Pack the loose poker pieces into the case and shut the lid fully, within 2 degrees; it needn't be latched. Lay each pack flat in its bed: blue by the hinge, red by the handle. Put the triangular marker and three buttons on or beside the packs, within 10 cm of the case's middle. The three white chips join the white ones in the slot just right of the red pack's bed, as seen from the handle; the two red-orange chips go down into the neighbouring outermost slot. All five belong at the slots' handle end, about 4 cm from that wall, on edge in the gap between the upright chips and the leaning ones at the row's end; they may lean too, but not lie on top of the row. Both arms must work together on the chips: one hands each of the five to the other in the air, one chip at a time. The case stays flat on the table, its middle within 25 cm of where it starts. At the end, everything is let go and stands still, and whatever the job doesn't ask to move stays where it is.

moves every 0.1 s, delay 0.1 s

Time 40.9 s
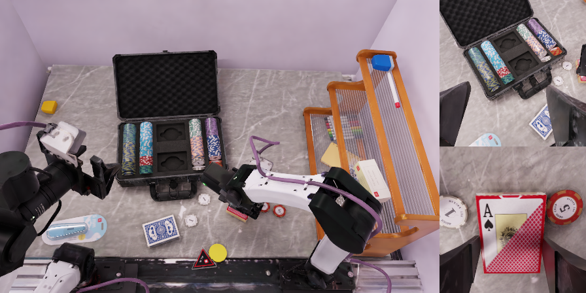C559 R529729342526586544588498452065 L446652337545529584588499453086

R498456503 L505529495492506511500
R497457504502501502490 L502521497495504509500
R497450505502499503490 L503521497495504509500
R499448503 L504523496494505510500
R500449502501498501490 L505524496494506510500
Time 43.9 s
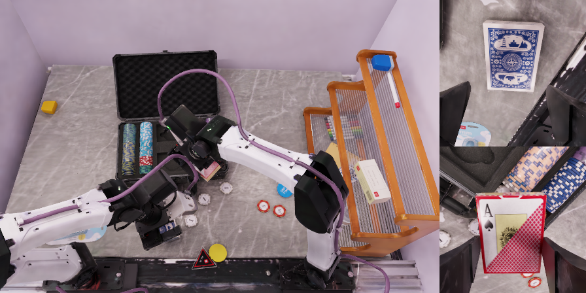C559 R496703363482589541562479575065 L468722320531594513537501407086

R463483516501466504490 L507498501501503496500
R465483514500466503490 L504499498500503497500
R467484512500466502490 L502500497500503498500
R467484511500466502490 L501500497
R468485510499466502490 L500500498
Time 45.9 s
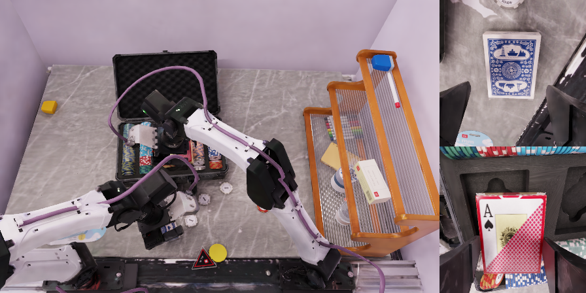C559 R477713373471595514489482598065 L470722321535593514534501406086

R483479497501495510490
R483478497501495510490
R483478497501495510490
R483478497501495510490
R485479498502496509490
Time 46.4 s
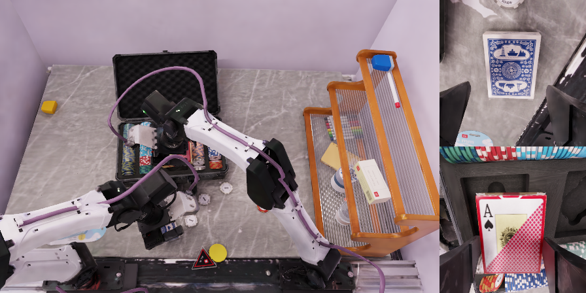C559 R475714373469594513489483598065 L470722321535593514534501406086

R490480499502497507490
R495484500502498504490
R499490501
R501498502
R501503502
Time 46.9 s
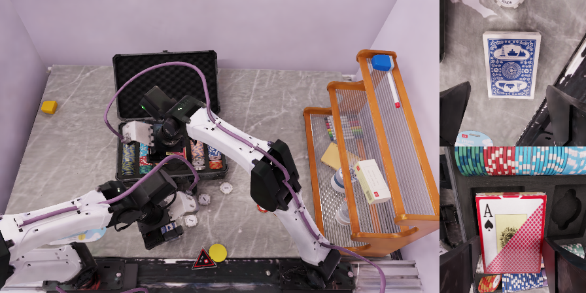C559 R472708372461591513486480597065 L470722321535593514534501406086

R502504501
R503506500
R504507500
R504508499
R503507500
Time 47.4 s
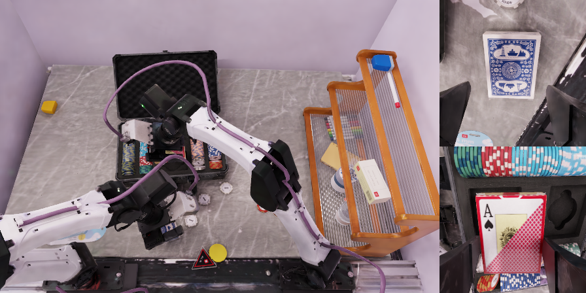C559 R471707373460591514486479597065 L470722321535593514534501406086

R502507500
R502506501
R501507501
R501506501
R501507501
R501506501
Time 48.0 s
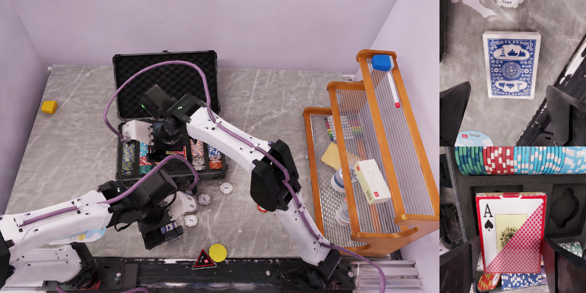C559 R472707372461591513486480597065 L470722321535593514534501406086

R500503500
hold
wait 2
R501505499 L504507500
R502509498 L507513500
R502510498 L508515501
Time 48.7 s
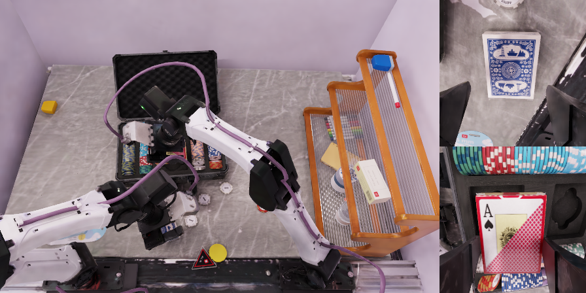C559 R472708373462592513486480597065 L470722321535593514534501406086

R502511497 L506516502
R500505498502500501490 L506512505
R499503499 L506511505
R499498499503500502490 L506508505
R499499498502500502490 L505506504
